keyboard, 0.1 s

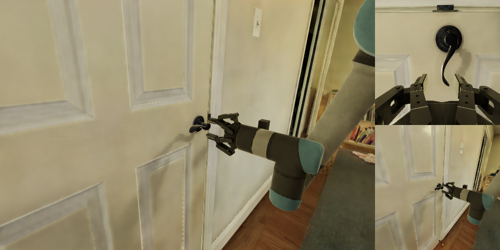R 83 200 582, -74 0 68, 0 100 0, 42. Camera 353, 0 31 95, 100 -1 0

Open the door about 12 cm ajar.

> r1
